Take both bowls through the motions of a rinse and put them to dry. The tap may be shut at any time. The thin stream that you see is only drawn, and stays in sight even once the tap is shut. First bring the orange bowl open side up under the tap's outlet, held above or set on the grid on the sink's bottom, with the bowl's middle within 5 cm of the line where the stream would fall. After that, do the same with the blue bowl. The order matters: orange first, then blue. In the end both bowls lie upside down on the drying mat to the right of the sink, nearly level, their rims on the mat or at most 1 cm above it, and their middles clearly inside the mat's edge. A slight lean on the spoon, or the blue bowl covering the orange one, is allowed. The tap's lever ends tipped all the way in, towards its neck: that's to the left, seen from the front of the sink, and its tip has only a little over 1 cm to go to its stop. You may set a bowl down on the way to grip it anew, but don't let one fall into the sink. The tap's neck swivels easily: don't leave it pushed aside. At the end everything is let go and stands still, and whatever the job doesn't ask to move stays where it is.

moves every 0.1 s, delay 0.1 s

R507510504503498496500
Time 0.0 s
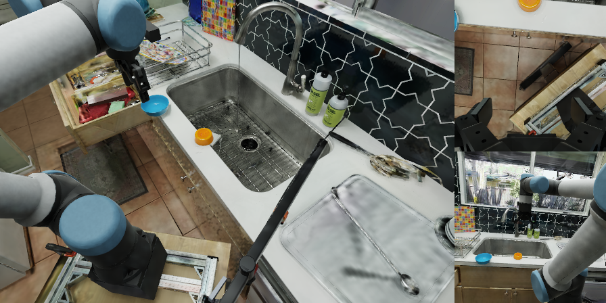C550 R439604389500600499563499422085

R513521509507496493500
R523538515512492487500
R528547518515491485500
R532555521517489482500
R533557521518489482500
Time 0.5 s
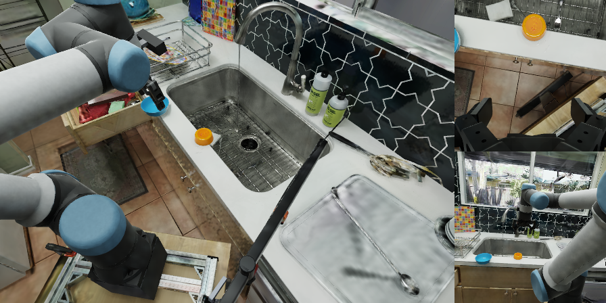C550 R448617395516598515570500428085

R532557520518489483500
R531557519518490485500
R526552517517492487500
R523549515515492488500
R519543512513493490500
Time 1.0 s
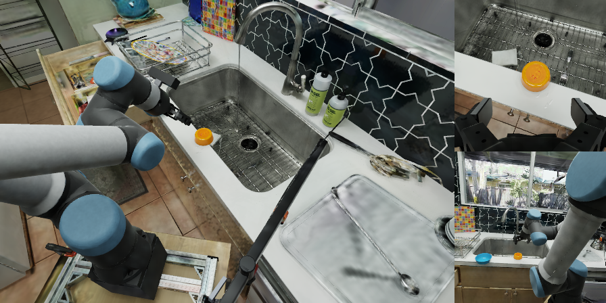C550 R463643405535580548580500441085

R518541511512493492500
R514535509511495494500
R512532508510496494500
R509525506507497495500
R508523504506497496500
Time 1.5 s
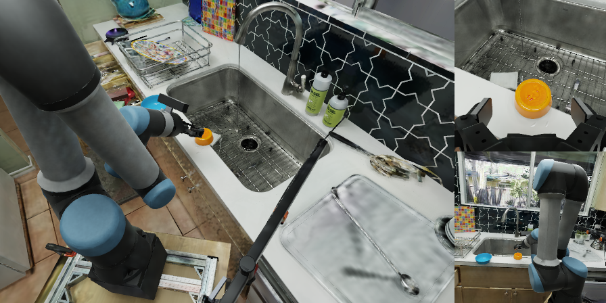C550 R470656410539567563585500447085

R505515502504498498500
R504513502504498499500
R501507500
R500505499
R499501499
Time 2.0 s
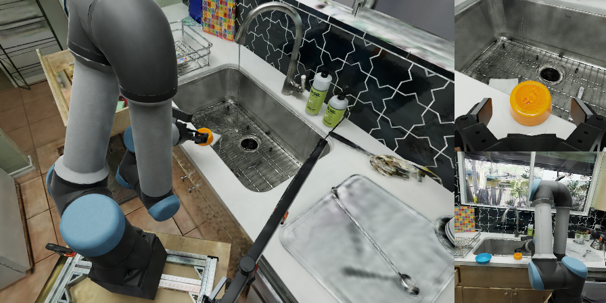C550 R472662411540561568586500450085

hold
hold
R499501499
hold
R502506504502500498500
R504511509505500497500
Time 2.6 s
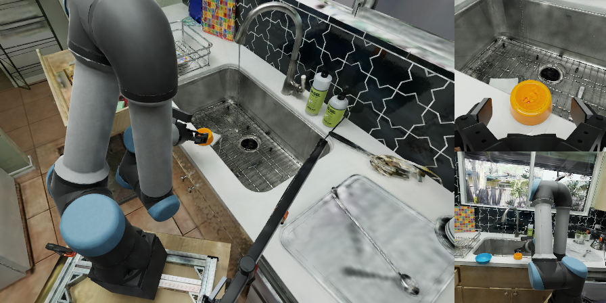C550 R472662411540561568586500450085

R508520516509500495500
R510524520511500494500
R511527521510500494500
R509525519508500495500
R508521515506500497500
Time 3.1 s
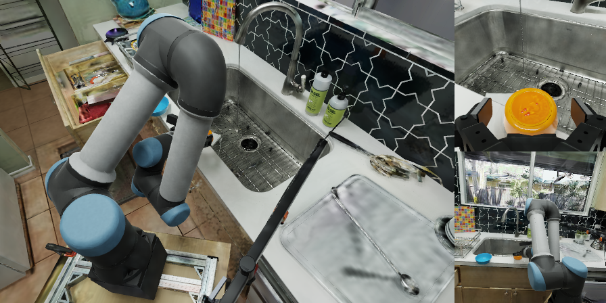C550 R476671419544548576586500449085

R506518513505500498500
R504513509503500499500
R502509507
R501505503
R500502501
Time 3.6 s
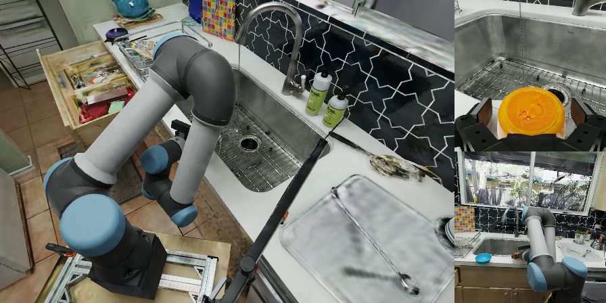C550 R478677423546543578586500449085

R500501500500500500460
R500501500500500500460
R500501500500500500460
R500501500500500500460
R500501500500500500460
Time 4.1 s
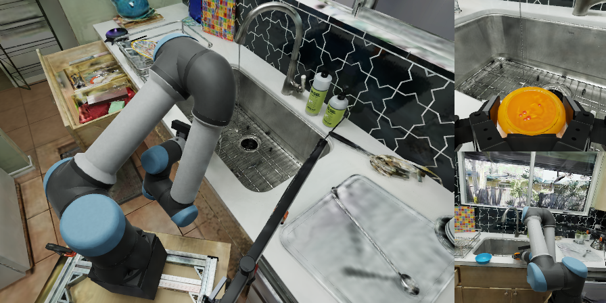C550 R479677423546542578586500449067

R500501500500500500460
R500501500500500500460
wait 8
R502486500500500501490
R504472500501500502490
R507451509504500507490
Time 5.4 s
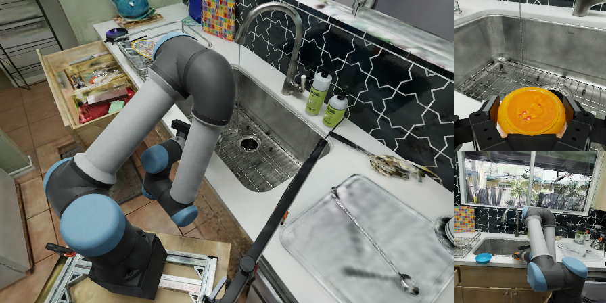C550 R479675423546543578586500449067

R510442517507500513490
R515442536514505528490
R519451548520510539490
R522465557524517550490
R522474556524520553490
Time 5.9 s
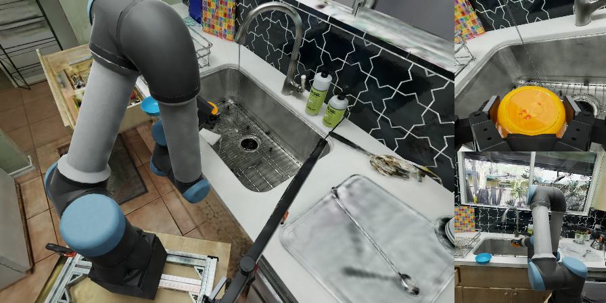C550 R485654437536543583574541447067

R522483554523522557490
R522486554522522557490
R523488552522522557490
R523490553522522557490
R522492552524520556490
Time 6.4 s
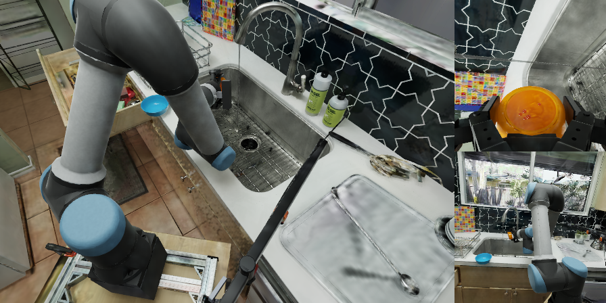C550 R497646463528539587484592464067

R522494552525519554490
R521495549528515550490
R520496548531513548490
R518497544534508543490
R517498541535505539490
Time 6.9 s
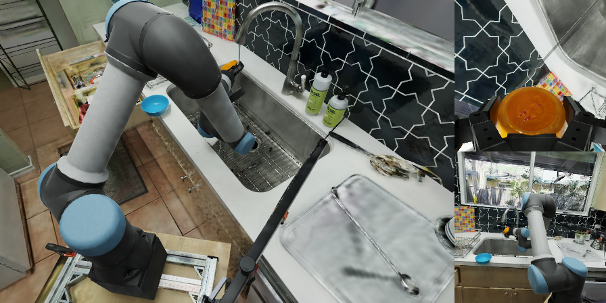C550 R506644483526521594422562507067

R515499535534500532490
R513500532533498527490
R510501525529497520490
R507501521525497515490
R505501514519497510490
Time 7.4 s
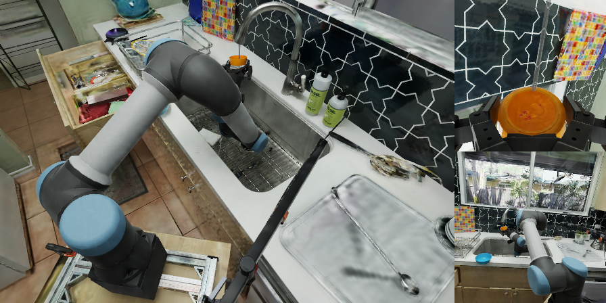C550 R513644498524480595404509527067

R503501511515497507490
R502500505508498504490
R500500503504499502490
hold
hold
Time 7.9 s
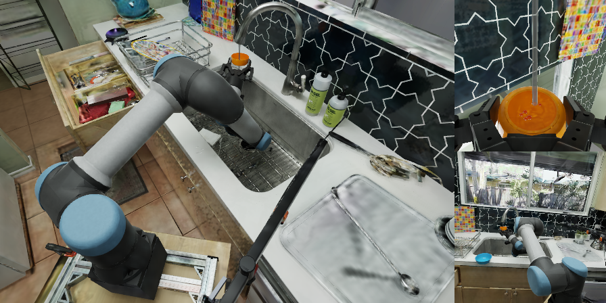C550 R514644501524469592403500525068

hold
hold
R502498494493504493490
R505497489487508487490
R511494479477513476490
R515492475472515471490
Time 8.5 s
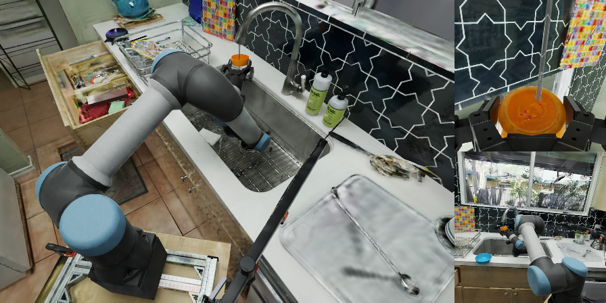C550 R515644498526477594405512530068

R518491469467516466490
R519490467465516466490
R521491464464515466490
R521492462462514467490
R523494460462513469490
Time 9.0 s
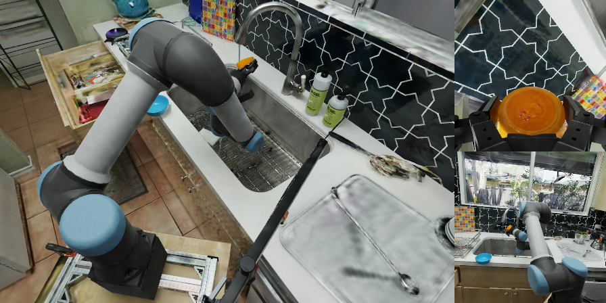C550 R523642484545509589434570526067

R523495458461512470490
R524497456460512473490
R523498454460512475490
R524500452460513479490
R524501451460514481490
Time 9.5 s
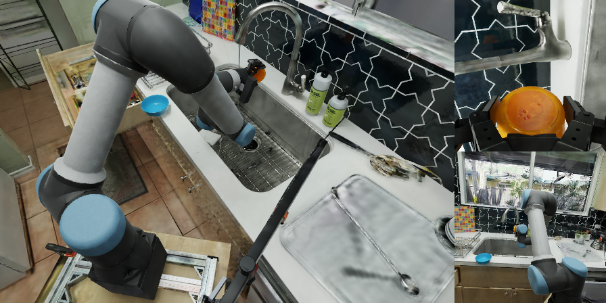C550 R534642463572535560474594476067

R525504450461515485490
R525505449462516487490
R525507449463518491490
R525507449464519493490
R527510448465520497490
